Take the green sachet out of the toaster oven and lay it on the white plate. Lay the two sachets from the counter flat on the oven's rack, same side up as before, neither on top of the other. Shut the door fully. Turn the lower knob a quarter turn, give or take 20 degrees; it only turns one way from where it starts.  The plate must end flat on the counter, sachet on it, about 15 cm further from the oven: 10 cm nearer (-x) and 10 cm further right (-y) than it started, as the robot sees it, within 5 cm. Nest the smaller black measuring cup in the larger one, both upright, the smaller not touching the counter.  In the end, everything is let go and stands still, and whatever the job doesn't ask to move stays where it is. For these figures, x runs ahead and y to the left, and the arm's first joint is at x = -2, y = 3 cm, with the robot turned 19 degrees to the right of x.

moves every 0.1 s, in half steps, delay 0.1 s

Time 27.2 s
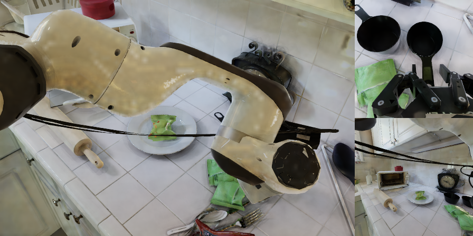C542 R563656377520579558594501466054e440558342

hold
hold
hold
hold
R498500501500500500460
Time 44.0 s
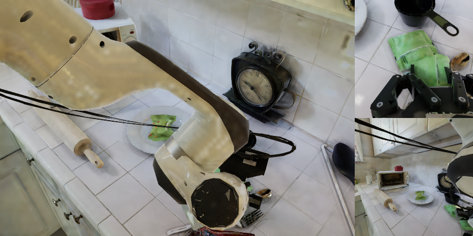C542 R536662367525576560592500462060e428539339

R494502501500500500460
R496500500500500500460
hold
hold
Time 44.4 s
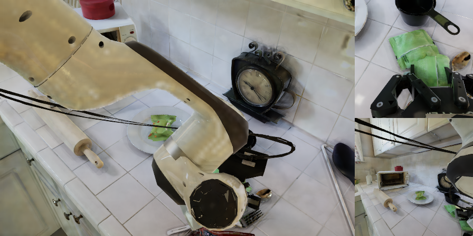C542 R535662366525576560592500461060e428539339

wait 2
R499474498
R499448494
R493428495
R484418495500498500490
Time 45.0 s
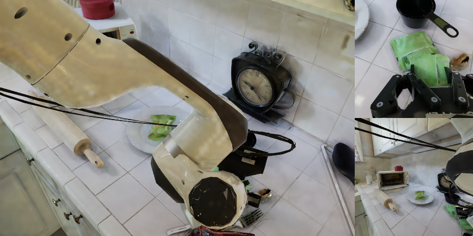C542 R535659367525576560592500461059e427538338

R465424507502494504490
R451432519503492505490
R439444535504488507490
R432452543504486507490
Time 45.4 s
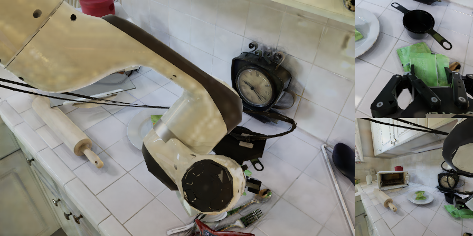C542 R533648369526574562593498464059e421531336

R431460546504484507490
R432464543504484507490
R432468543504484507490
R432470543506486506490
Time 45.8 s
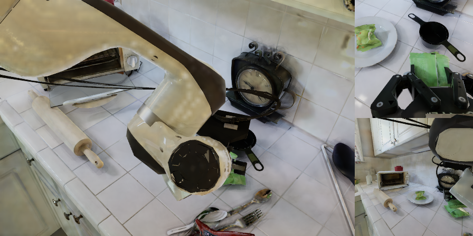C542 R524642377521572566595500470059e415527335

R431472546506484506490
R428474547505484504490
R426478548505482504490
R423480550504482503490
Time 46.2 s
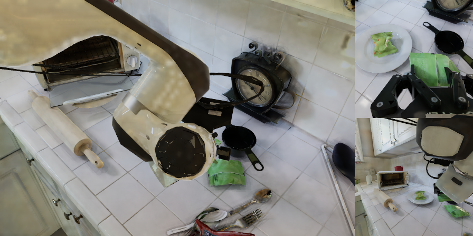C542 R516639383516571569597502475059e411524334

R421484551505480502490
R419486552505480502490
R419488552507480501490
R423488552507482501490
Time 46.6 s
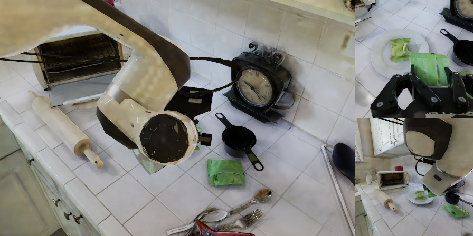C542 R504637393509569572599503484059e405521333

R426488553507484501490
R431488553509486500490
R432488555509486500490
R433488554509486500490
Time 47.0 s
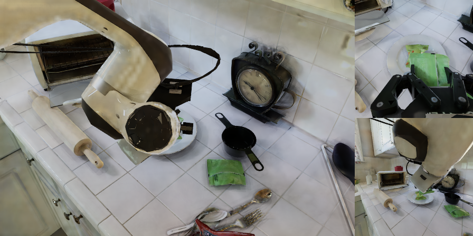C542 R492637402503567574600504493059e402519333

R435488553509486500490
R435488553509486500490
R435488553509486500490
R435488553509486500490
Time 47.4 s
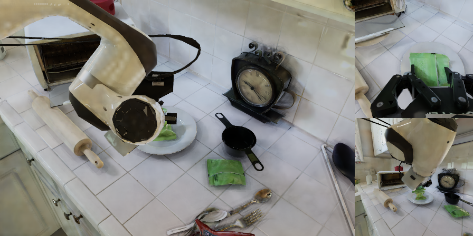C542 R481637410497564576600504500059e399518333

R436488554510488502490
R436488554510488502490
R436488554510486502490
R437488556509486500490
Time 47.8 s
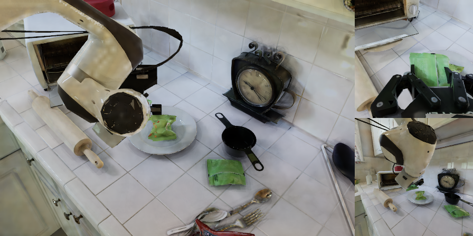C542 R471637418492562578600505507059e396517333

R439488555509486500490
R439488555509486500490
R439488555510488502490
R438488558510488502490
